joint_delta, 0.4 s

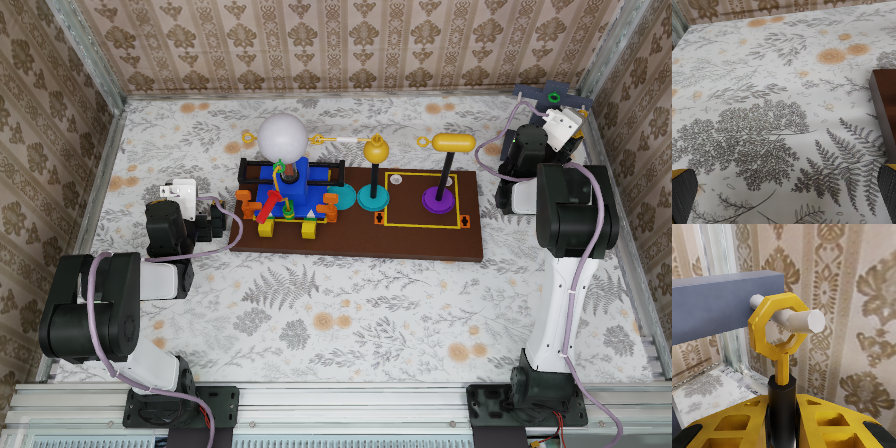R joints -3 127 64 59 48 3, 521 -460 126, 62 -78 -4, -78 -62 0, 11. L joints 2 90 22 43 -3 5, 385 327 76, 90 9 -43, 5 -99 -10, 93. Camera -171 2 959, 50 3 -87, 0 -100 -3

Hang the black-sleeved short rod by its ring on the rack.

R500500500500501499533
